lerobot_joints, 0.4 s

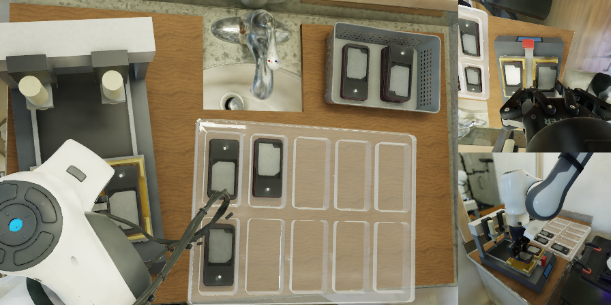R joints 16 11 21 -137 -5 146 29, 393 311 129, -2 1 -100, -19 98 1, 55. Camera 435 236 868, 8 -23 -97, 6 -97 23
{"j1.pos": 16.4, "j2.pos": 10.8, "j3.pos": 21.1, "j4.pos": -136.6, "j5.pos": -5.5, "j6.pos": 145.6, "j7.pos": 29.3, "grip.pos": 62}

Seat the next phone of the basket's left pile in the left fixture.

{"j1.pos": 17.6, "j2.pos": 13.2, "j3.pos": 20.2, "j4.pos": -136.3, "j5.pos": -9.3, "j6.pos": 147.9, "j7.pos": 33.3, "grip.pos": 16}
